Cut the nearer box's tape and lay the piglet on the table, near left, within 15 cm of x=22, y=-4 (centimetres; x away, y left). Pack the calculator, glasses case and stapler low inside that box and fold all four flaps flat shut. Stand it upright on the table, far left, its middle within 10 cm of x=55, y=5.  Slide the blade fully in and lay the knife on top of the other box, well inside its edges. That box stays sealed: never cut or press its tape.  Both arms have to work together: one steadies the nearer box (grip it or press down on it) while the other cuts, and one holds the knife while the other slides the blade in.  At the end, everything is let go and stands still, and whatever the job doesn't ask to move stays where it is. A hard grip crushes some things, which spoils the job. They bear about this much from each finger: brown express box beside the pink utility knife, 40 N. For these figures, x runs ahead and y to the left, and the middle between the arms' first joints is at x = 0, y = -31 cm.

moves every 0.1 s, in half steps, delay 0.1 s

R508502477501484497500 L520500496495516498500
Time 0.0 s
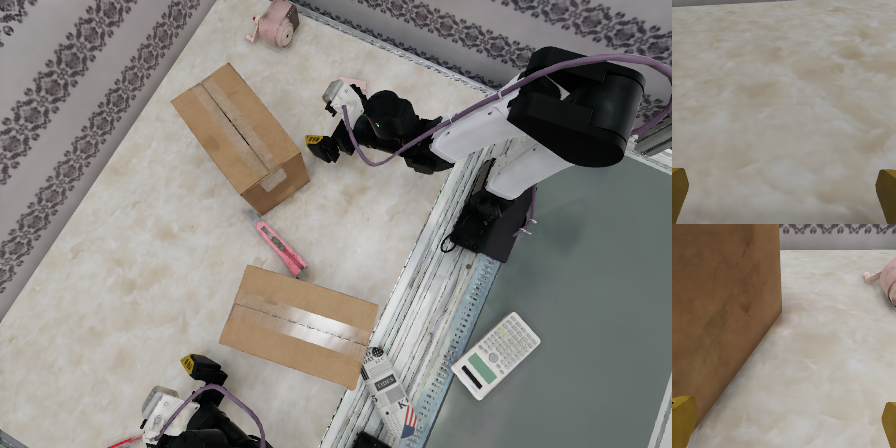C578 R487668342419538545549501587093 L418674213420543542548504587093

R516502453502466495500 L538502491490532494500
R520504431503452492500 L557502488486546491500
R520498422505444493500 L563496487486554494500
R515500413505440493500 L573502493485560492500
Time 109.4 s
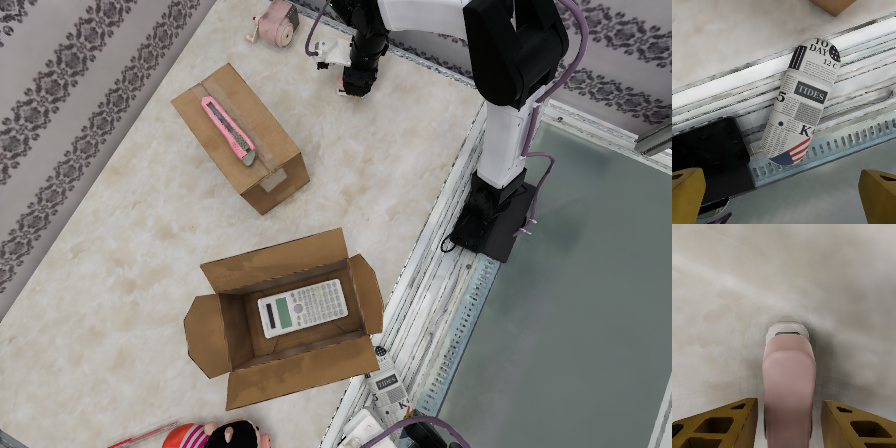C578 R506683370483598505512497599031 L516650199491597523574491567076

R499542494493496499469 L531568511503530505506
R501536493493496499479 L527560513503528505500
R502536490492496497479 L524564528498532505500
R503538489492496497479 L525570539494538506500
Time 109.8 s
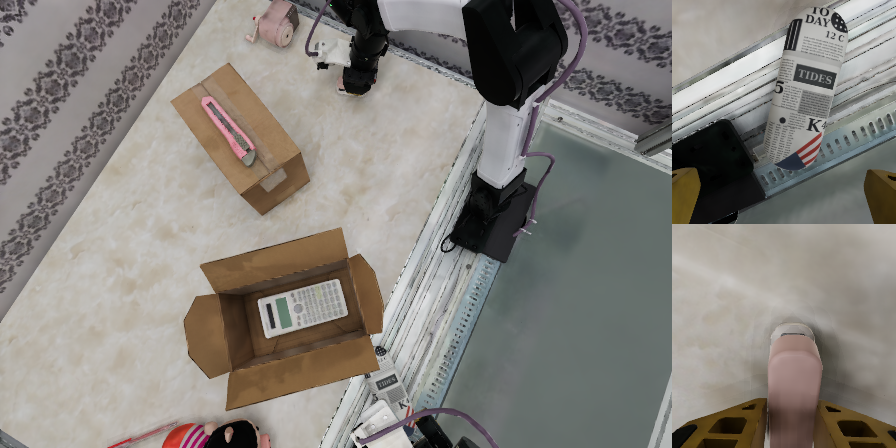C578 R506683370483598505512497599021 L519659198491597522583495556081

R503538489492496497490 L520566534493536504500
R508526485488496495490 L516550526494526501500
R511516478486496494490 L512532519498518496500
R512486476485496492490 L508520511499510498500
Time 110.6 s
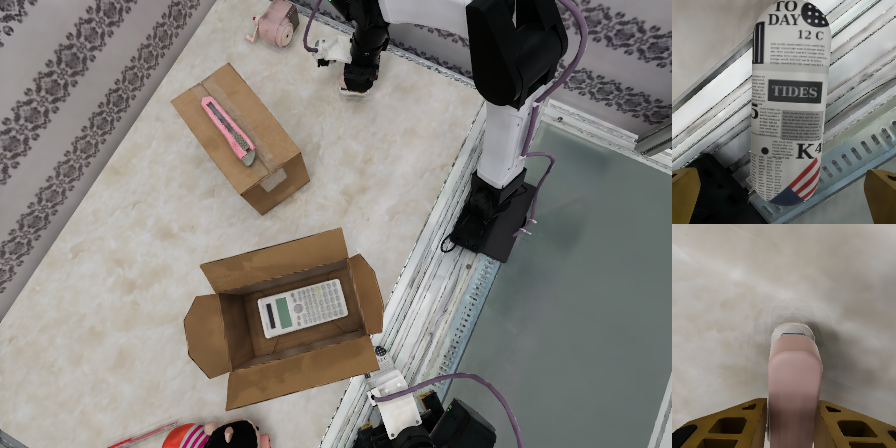C578 R507679368487599500512501599021 L521669203490598518591501542081

R493414445488494507490 L503514496
R487406437489494510490 L503510496
R482410423489492510490 L502506499
R483418412487494509490 L503502501
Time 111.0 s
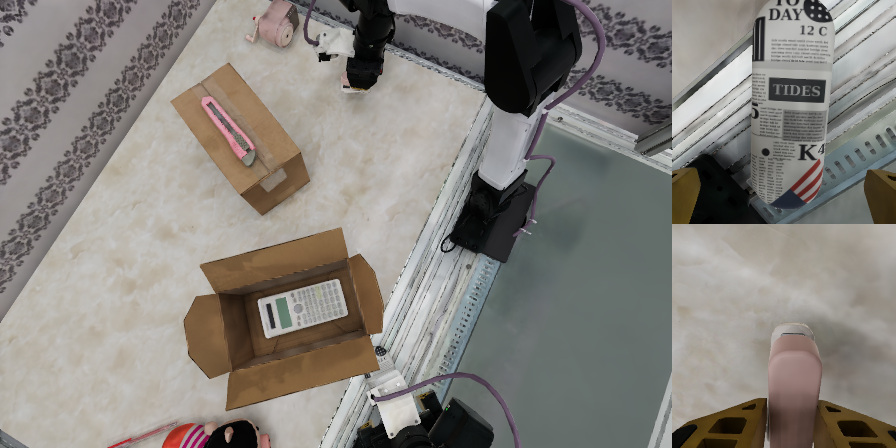C578 R508669363486599497510504599021 L521670203490598518591502541081

R486442431488496507490
R489444431488498507490
R489442427488498507490
R486432414489498508490
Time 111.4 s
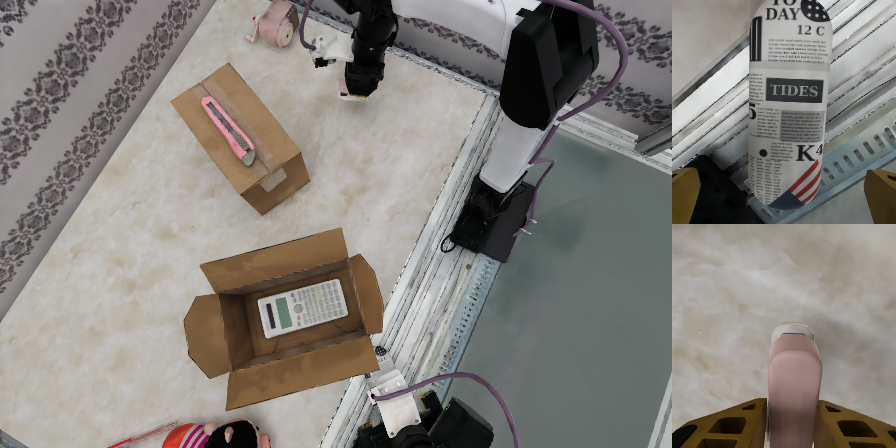C578 R507662354485599494507507599021 L521670203491598518591501541081

R486442431491498509490
R488442430490498507490
R489444424488498507490
R487438412488498507490
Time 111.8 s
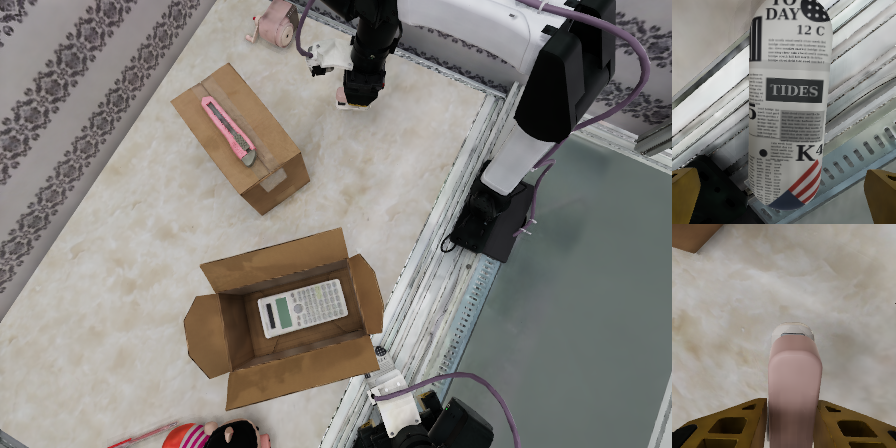C578 R506655345484598492505509599021 L521670203491598518591501541081

R491446428489498508490
R491444428489500508490
R492446425488500507490
R488440409488498507490
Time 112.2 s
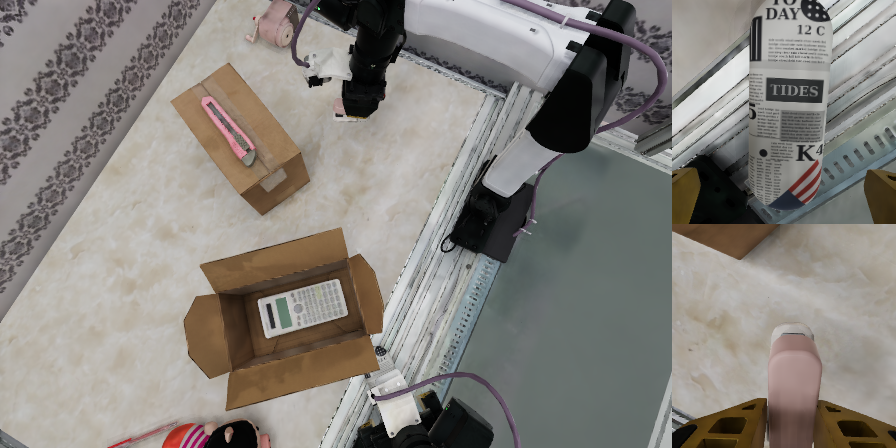C578 R504648335482598489503512599021 L521670203491598518591501541081

R491450428490498507490
R496448428490500507490
R496448423489500506490
R491442410488498507490
